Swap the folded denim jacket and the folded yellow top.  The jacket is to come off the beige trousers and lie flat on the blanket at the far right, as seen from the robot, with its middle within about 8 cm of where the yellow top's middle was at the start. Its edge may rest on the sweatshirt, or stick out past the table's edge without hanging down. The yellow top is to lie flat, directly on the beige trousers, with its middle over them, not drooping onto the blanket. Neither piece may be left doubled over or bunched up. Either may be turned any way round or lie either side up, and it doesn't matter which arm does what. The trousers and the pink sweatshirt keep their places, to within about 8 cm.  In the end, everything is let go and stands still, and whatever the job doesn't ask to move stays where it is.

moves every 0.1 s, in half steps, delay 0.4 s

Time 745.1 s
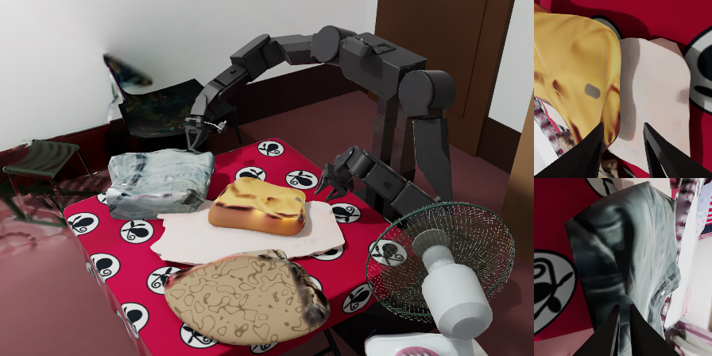C534 R438780704475559423469420449009e498718791 L544785642442582504581558494039e621768589

R498524521507504497492
R501518517504502498492
R497512512
R498510511
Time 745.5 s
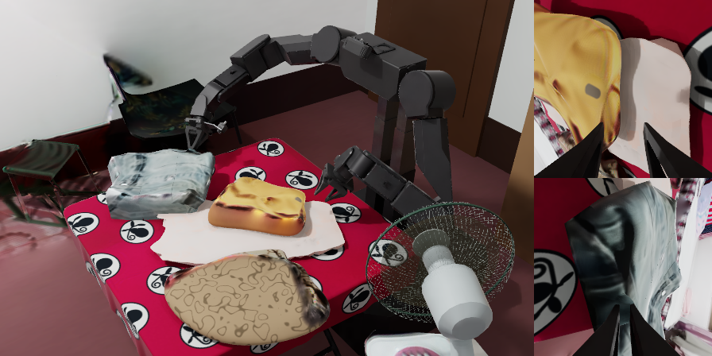C534 R438781704475559423469420448009e498718791 L544785642442582504581558494039e621768589

R498506506
hold
hold
hold
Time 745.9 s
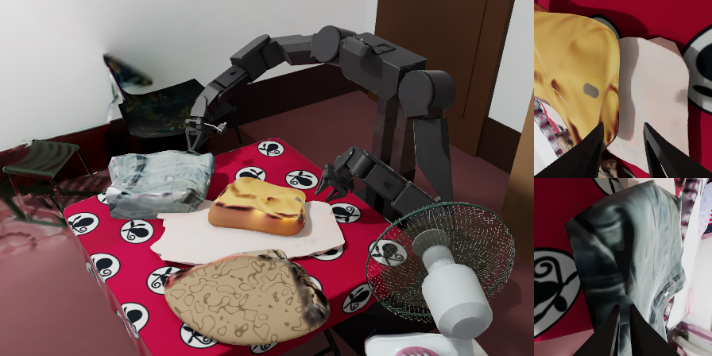C534 R438783705475560424468421448009e498718790 L544785642443582504582558494039e621768589

R495524497509500504492
R488550492517500507492
R486552481514500504492
R481532468508500506492
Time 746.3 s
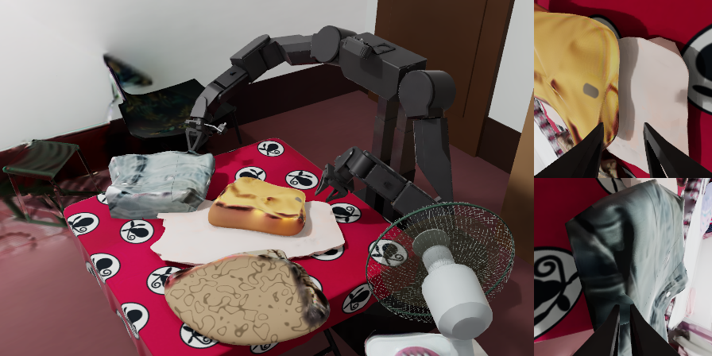C534 R438783706475561424468421447009e498719790 L544785642443582504582558494039e621768589

R475512462504500505492
R475508462502500504492
R476512457
R475512454500502500492
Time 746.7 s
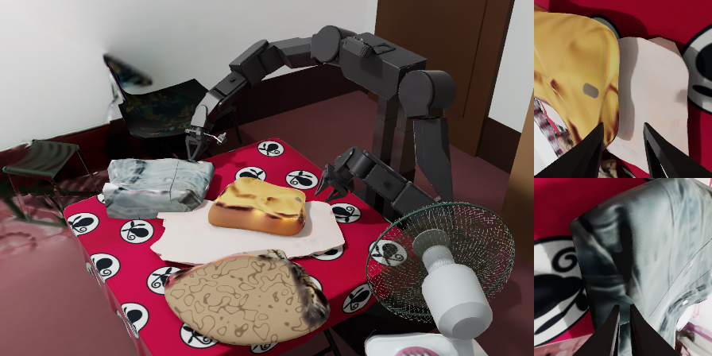C534 R435794706472569433471428437009e496723786 L544785642443582504582558494039e621768589

R473508451
R476506450500500500492
R480504458
R487502462
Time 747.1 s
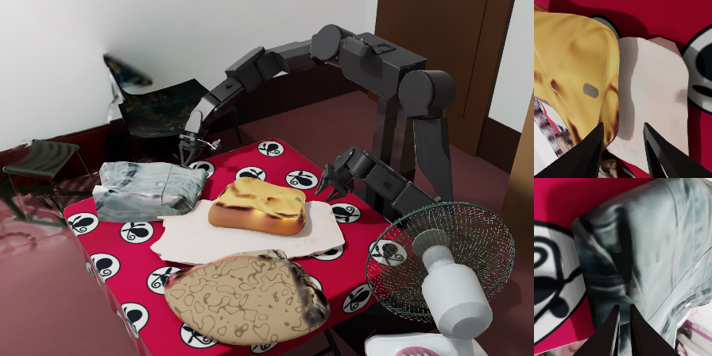C534 R429796700469570436471429436009e493727780 L544785642443582504582558494039e621768589

R491502467
R492502468
R496502471
R497500472500500500492
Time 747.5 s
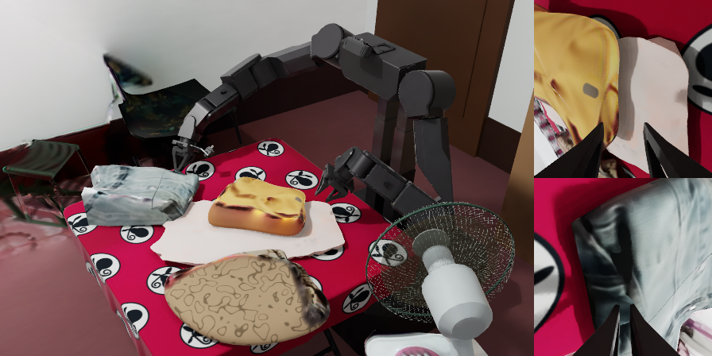C534 R424797695468570436470429436009e490730774 L544785642443582504582558494039e621768589

R497502472
R497500469
R499500473
R503500478
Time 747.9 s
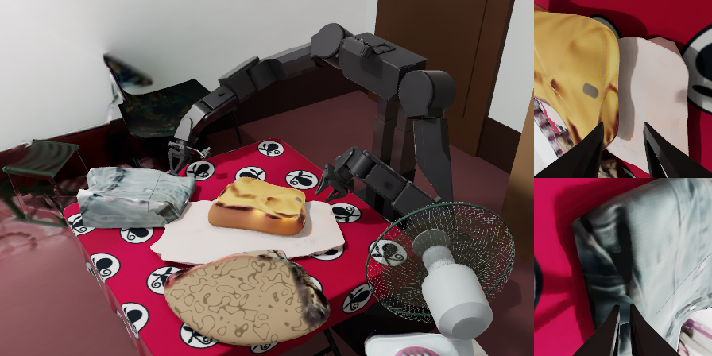C534 R422797692468571437470429436009e488731771 L544785642443582504582558494039e621768589

R507502483
R507502483
R507500483
R507500483
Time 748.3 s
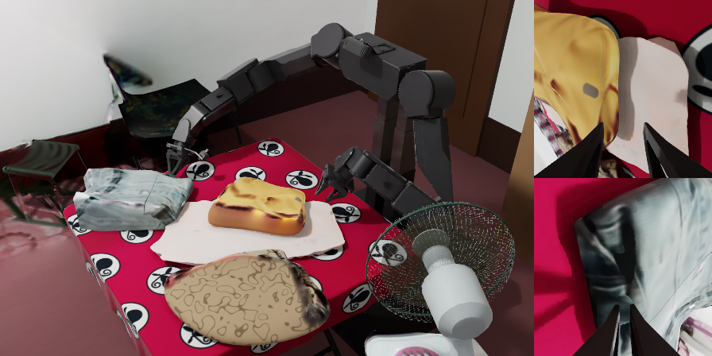C534 R421797690467571437470429436009e488732769 L544785642443582504582558494039e621768589

R508500484
R509502487
R509504489
R507502493
R503502495
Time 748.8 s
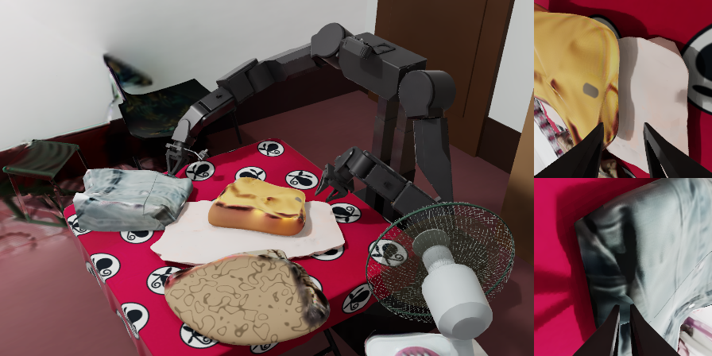C534 R420797690467570437470429436009e487732768 L544785642443582504582558494039e621768589

R502502497
R502500497
hold
hold
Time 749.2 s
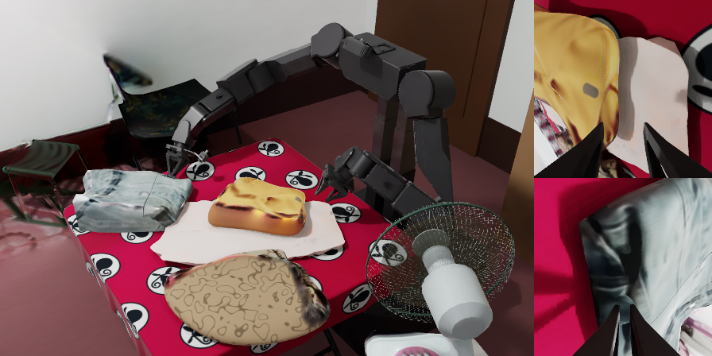C534 R421798689467571437470429436009e487732768 L544785642443582504582558494039e621768589

hold
R501498498500500500514 L479516496
L460534492
R502496501500500500512 L449544490
R497492508 L447544493501502498500
R502472530500500500510 L451536506
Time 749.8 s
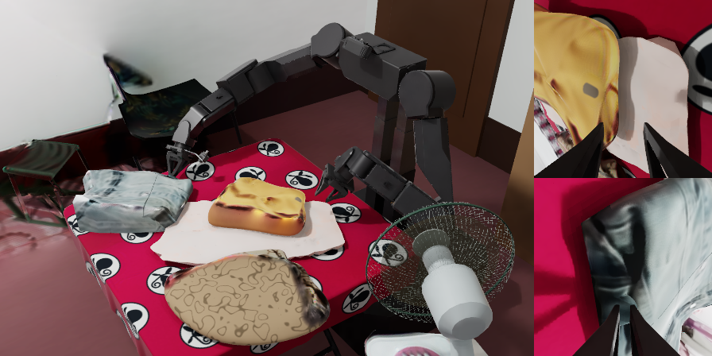C534 R421798689467571437470429436010e487732767 L543786641442581504581559494039e621767589

R508450549500502500509 L459532511
R500454550501504503506 L474520517
R504452548502504504507 L477510516
R519446539500504500506 L474506514
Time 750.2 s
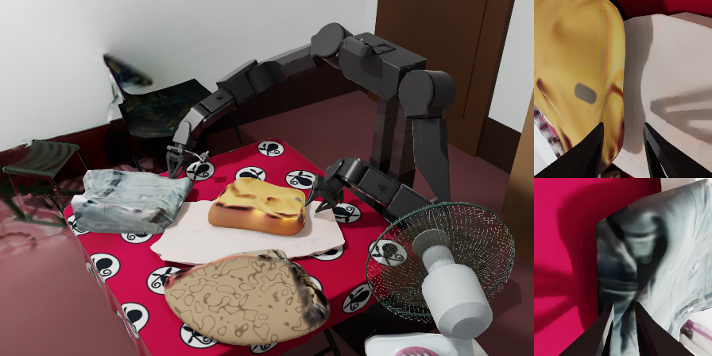C534 R423797687470570436471429436025e487731769 L535794637442581503581558492039e618767588

R523444527 L473504511
R513438538499512504500 L482504512503500499462
R519438532498520503500 L487506513503500499462
R529440524497516505500 L488506514503502499477
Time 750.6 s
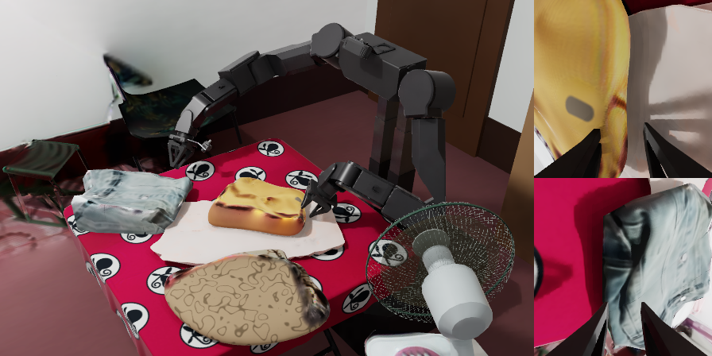C534 R426788693470571436470429436034e490726776 L531798638443582503581557492039e614768589

R517458518498510503500 L492506512503502499492
R513464513498508503500 L492506512503500499492
R509466516499514502500 L495508511501500498492
R511466519501512503500 L494508513
